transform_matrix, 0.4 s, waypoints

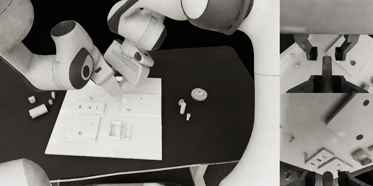R 531 40 110, -37 53 -77, -82 -57 0, 31. L 505 74 121, 21 -29 -93, -82 -57 -1, 14. Camera -122 3 726, 69 -5 -73, -7 -100 0
right matrix: 0.434 -0.823 -0.366 0.531 -0.630 -0.568 0.530 0.040 -0.644 0.000 -0.765 0.110; gripper: 0.031
left matrix: 0.527 -0.823 0.210 0.505 -0.769 -0.568 -0.293 0.074 0.360 -0.008 -0.933 0.121; gripper: 0.014

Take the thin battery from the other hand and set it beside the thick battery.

right matrix: 0.444 -0.817 -0.367 0.544 -0.625 -0.576 0.526 0.024 -0.642 -0.004 -0.767 0.140; gripper: 0.030
left matrix: 0.526 -0.822 0.216 0.501 -0.766 -0.569 -0.300 0.100 0.369 -0.008 -0.929 0.121; gripper: 0.000
